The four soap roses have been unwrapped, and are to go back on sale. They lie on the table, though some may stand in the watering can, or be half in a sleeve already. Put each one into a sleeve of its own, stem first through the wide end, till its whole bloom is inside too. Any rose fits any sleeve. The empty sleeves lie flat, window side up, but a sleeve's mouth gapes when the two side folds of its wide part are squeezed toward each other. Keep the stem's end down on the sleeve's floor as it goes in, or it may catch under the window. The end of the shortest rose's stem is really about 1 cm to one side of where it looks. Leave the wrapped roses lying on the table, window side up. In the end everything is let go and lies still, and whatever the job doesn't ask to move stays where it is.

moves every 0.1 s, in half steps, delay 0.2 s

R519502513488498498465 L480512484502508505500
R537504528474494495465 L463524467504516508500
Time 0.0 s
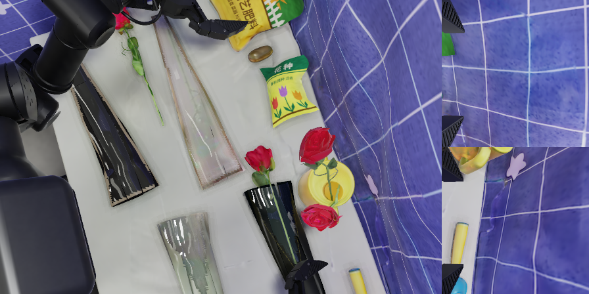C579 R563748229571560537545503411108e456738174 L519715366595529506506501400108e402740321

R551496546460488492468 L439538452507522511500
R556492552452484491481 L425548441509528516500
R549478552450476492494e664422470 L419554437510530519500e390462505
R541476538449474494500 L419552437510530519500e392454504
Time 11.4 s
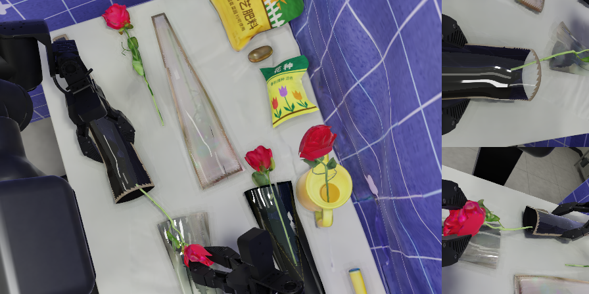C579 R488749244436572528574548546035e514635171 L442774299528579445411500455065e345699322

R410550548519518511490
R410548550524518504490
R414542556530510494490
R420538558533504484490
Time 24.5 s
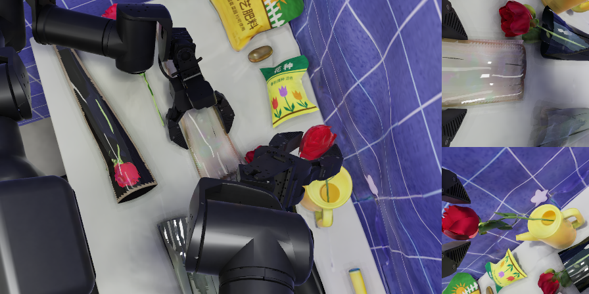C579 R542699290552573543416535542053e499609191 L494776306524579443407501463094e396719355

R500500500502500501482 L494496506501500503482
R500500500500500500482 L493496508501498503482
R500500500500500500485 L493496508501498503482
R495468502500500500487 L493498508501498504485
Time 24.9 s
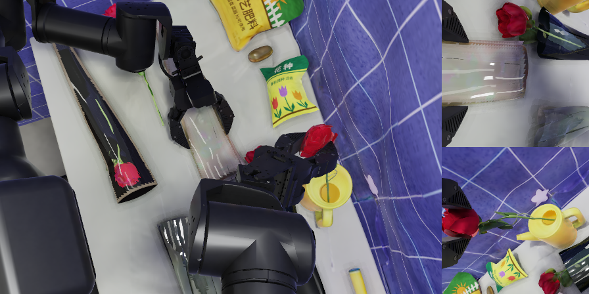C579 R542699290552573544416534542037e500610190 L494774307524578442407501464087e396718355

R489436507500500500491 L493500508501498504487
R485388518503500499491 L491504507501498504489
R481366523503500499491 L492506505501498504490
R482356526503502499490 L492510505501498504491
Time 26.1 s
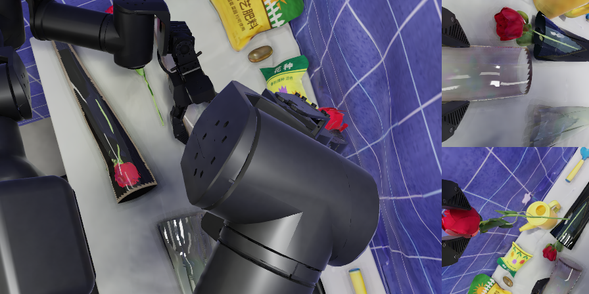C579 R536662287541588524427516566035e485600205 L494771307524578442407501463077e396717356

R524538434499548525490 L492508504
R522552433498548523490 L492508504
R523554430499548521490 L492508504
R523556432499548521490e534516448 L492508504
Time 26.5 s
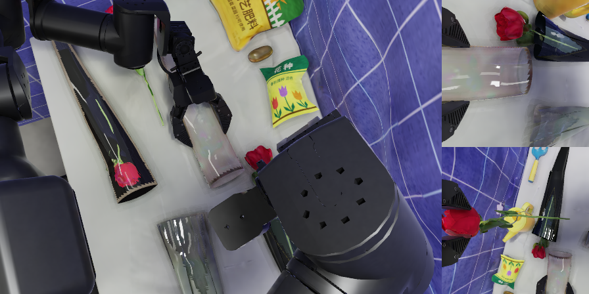C579 R541667275531594511452506588035e488602202 L494771307524578442407501463077e396717356

R522560433499548521490e544522443 L492508504
R511570445502546524490 L492508504
R514572443498546523490 L492508504
R519572441497548520490 L492508504
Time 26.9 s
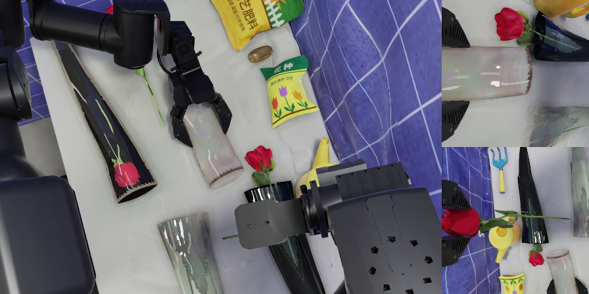C579 R546678262520598502485501599035e492604194 L494771307524578442407501463076e396717356

R519574441497548520490e532526469 L492508504
R518574445497548520490e537530469 L492508504
R513576452499548521490 L492508504
R514576454498548518490 L492508504
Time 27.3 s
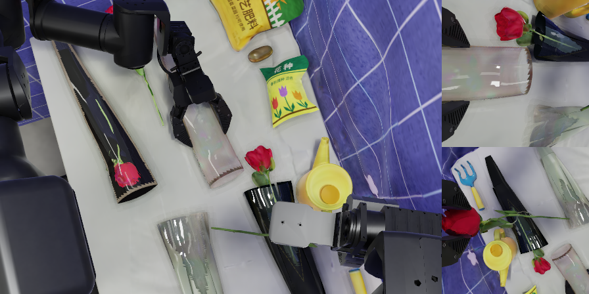C579 R550692251506600496519503598035e496607190 L494771307524578442407501463076e396717356

R517574453498548518490 L492508504
R516568457498544516490 L492508504
R514562462497542514490e530534481 L492508504
R509546474498532512490e526530482 L492508504
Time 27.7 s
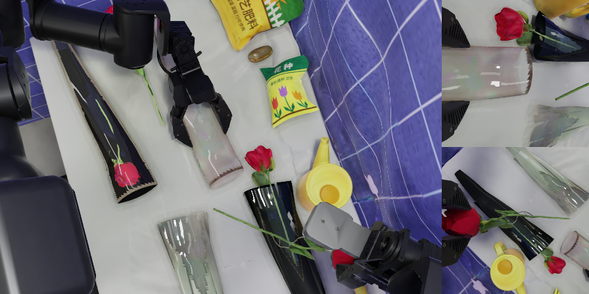C579 R554704243494600495548507588035e501611187 L494771307524578442407501463076e396717356

R501536485500522511490 L492508504
R502516494501510504490 L492508504
R499508497 L492508504
L492508504
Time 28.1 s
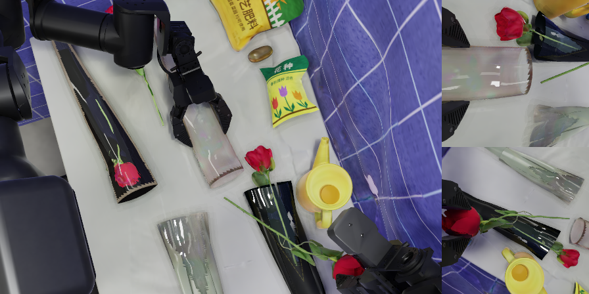C579 R556714237485599497567513573035e506616185 L494771307524578442407501463076e396717356

L492508504
L492508504
L492508504
L492508504
L492508504
L492508504
L492508504
L492508504
L492508504
L492508504
R496520516505506504490 L492504504
R493540531508510507490 L492498504
R481570540512518513490 L494498504501500503504
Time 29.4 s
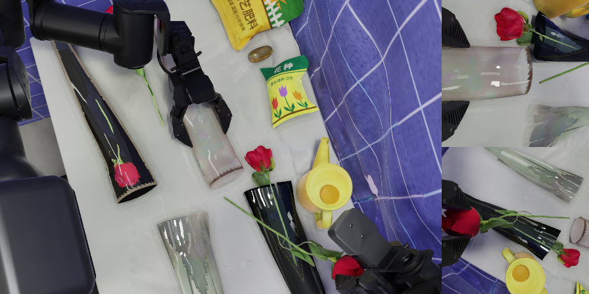C579 R556715238484599498568512573035e506617185 L494771307524578442407501463076e396717356

R474586544515522516490 L495500502
R458596517519526519490
R449596494520526520490
R441594487522528523490
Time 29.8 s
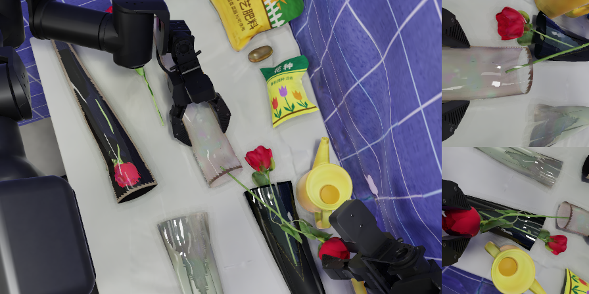C579 R552729246476597510576512565035e511624185 L494771308523578443407500463075e396717356

R436592494522526523490
R430582517519522518490
R427572537519518513490e515552471
R423560553517514511490e516550485
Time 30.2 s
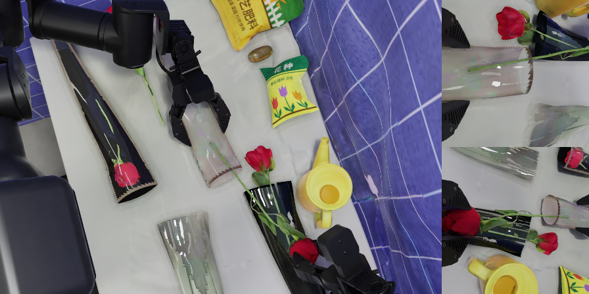C579 R541747246468590530585513552035e515633176 L493771308523579443407500463075e395717356

R425558560517514511490
R428548570514510507490
R431542575513508505490
R433534580513506500490
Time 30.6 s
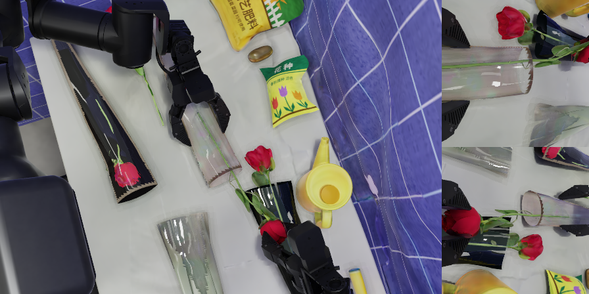C579 R528759257467583545589512544035e518643174 L493771308523579443407500463075e395717356

R434532578513506500490
R439526569511504498490
R444520561510504495490
R451514553509504493490
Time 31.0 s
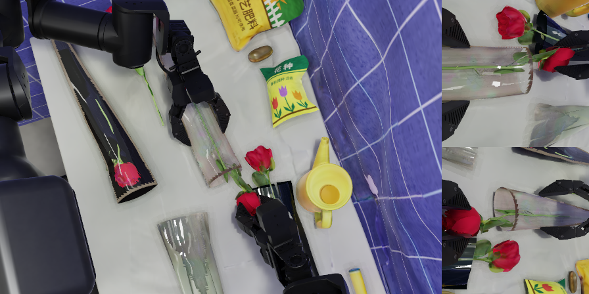C579 R516766272470579554591508540035e521649180 L493771308523579443407500463075e395717356

R454512545506504494490
R465508532504504495490
R474506525503502497490
R487504512
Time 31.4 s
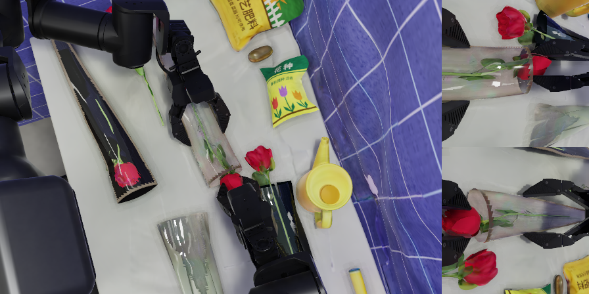C579 R507768282476577559593501537035e522653185 L493771308523579443407500463075e395717356

R494502504
hold
hold
hold
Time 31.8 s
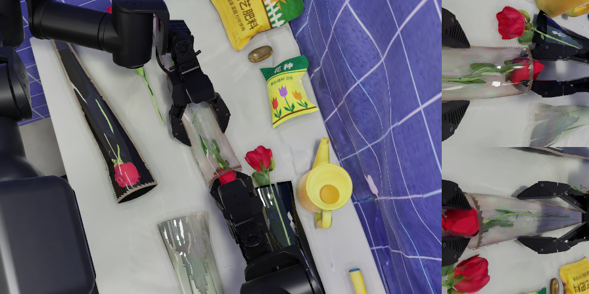C579 R505769285477576560593499537035e522654187 L493771308523579443407500463075e395717356

R500500500500500500514
R500500500500500500513
R500500500500500500511
hold
hold
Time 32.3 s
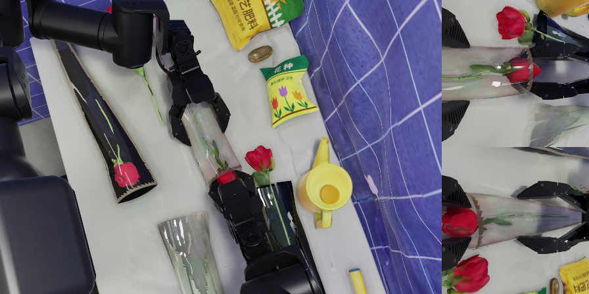C579 R505769285477576560593499537044e522654187 L493771308523579443407500463075e395717356

hold
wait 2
R507494481511500504500
R513488464522500510500
R519494447523502513500
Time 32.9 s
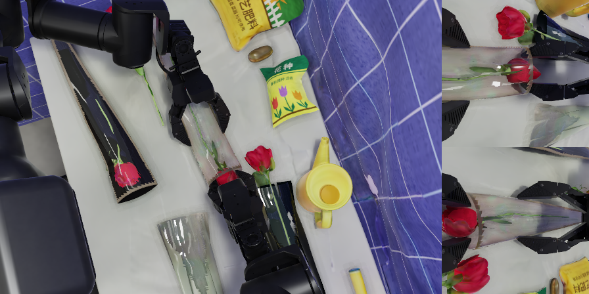C579 R505768285476575562593499537047e522655186 L493771308523579443407500463075e395717356

R520494450523502513500
R514498467512500507500
R508506484
hold
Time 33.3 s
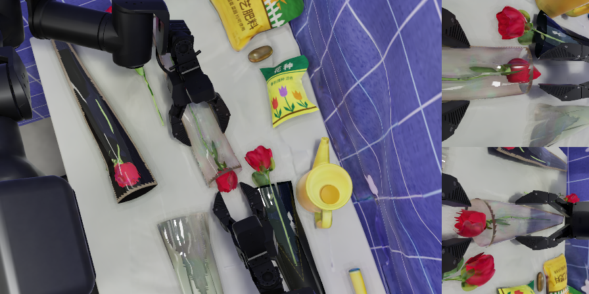C579 R507765277471562573593500538047e521661173 L493771308523579443407500463075e395717356

hold
R501504496506500502460
R502508494511500504460
R503522492511500506468
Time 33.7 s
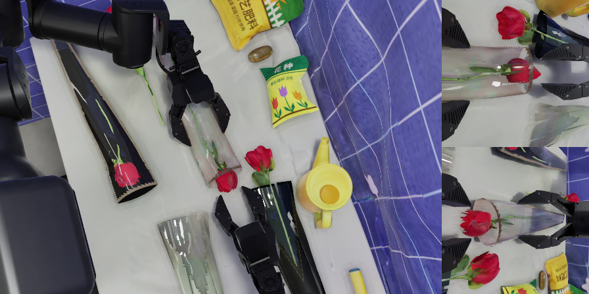C579 R508766276470561574593500538043e521663171 L493771308523579443407500463075e395717356

R499528496509498505486
R497526503506496502500
R492524510504494501500
R492512523504494501500
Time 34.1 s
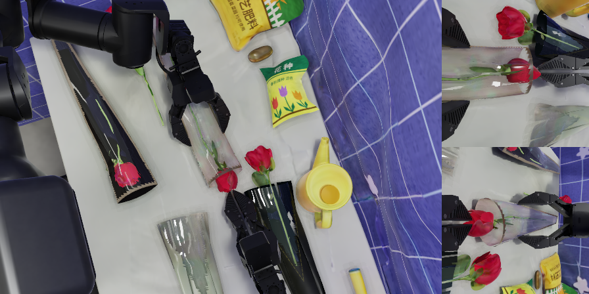C579 R508769275468555577592500538004e521669171 L493771308523579443407500463075e395717356

R492506529502494501500
R488496538504498501500
R485490541507502505500
R481494540509490505500
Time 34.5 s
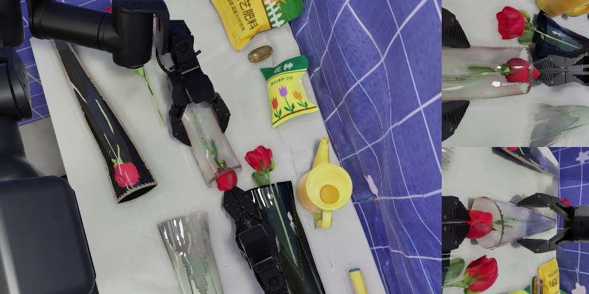C579 R506771279465553577591500542003e521673174 L493771308523579443407500463075e395717356

R481500540509478505500
R490502539504486501500
R490504533
R493500521
